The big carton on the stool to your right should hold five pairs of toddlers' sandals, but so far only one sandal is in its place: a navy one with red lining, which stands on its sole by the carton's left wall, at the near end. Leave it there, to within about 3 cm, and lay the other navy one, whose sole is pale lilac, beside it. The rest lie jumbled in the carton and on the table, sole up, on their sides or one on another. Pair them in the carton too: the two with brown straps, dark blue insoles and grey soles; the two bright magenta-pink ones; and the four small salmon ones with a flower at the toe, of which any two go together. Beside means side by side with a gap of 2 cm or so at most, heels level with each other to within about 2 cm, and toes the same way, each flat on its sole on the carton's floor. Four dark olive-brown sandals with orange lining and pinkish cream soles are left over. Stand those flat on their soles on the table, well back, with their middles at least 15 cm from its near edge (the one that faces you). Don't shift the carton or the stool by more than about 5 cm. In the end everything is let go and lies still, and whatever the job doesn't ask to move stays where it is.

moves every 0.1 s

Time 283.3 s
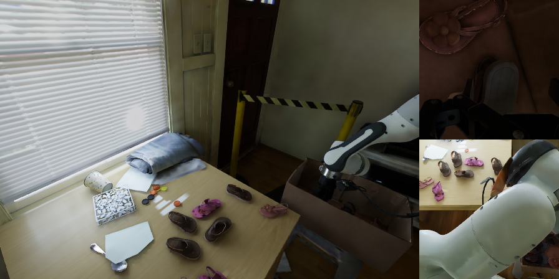C531 R639705422477592468416464459088e683549381

R500524503504499498500
R501522503504499498500
R502519503504499497500
R503518503503499497500
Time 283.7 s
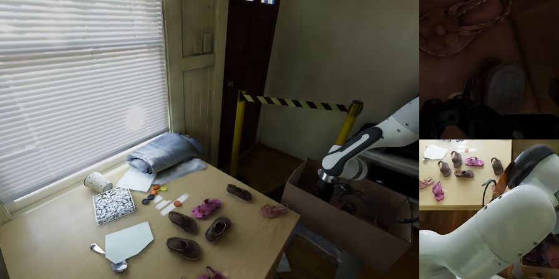C531 R638710421476592468416464459088e682553382

R503517503503498497500
R503514504503499497500
R503514503504499497500
R503515503504499497500
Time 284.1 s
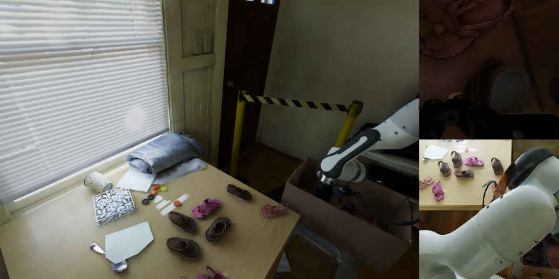C531 R638713421477592468416464459088e681556383

R503516502504499497500
R503514502503499497500
R503511503503498497500
R504508504503498497500
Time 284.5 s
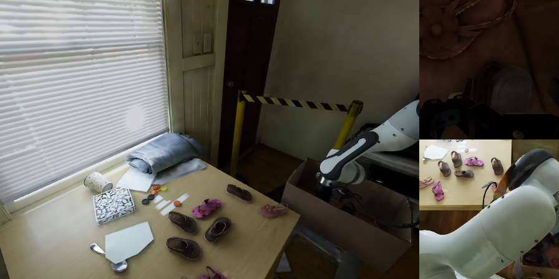C531 R637715421477592468416464459088e681557383

R504507504503498497500
R505506503503499497500
R505506503503499497500
R504505502503499498500
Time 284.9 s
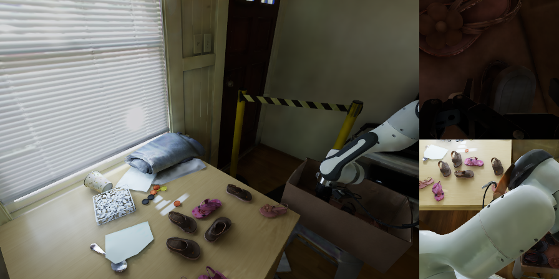C531 R638716421478593469416466457088e680558383

R502504501502500498460
R501502500501501499460
R500500500500501499460
R500499500500501500460
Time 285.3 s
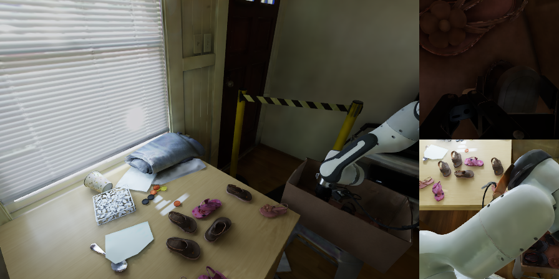C531 R638717422479593471416468457063e680558383

R500499500500500500460
R499499499500500500460
R500499499500500500460
R500499499500500500460
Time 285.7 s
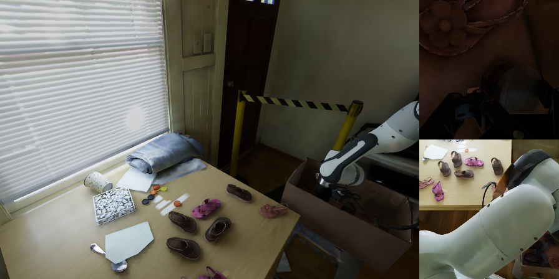C531 R638717422479593471416468457059e680558383

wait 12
R501488500
R501477502
R502460503
R503443502
R503429498497501500490
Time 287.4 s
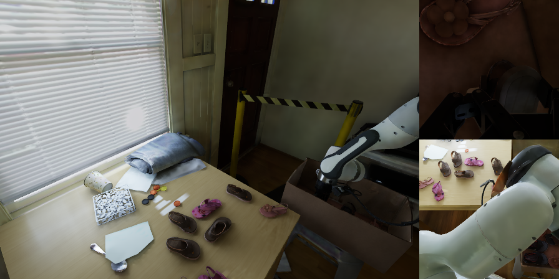C531 R638711425480594473415469456059e680553382

R504421493493502501490
R506412489486504500490
R506407488482506500490
R504428488485505501490
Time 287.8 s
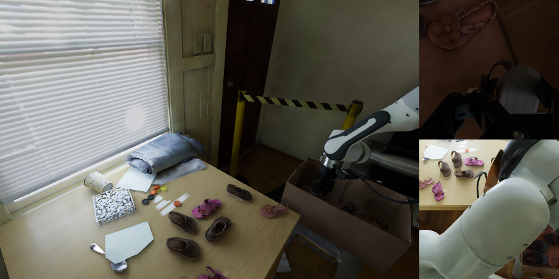C531 R640690426481592465413467462059e682540378

R501427489485505501490
R499425489484506501490
R496417488482507500490
R494409491482507500490
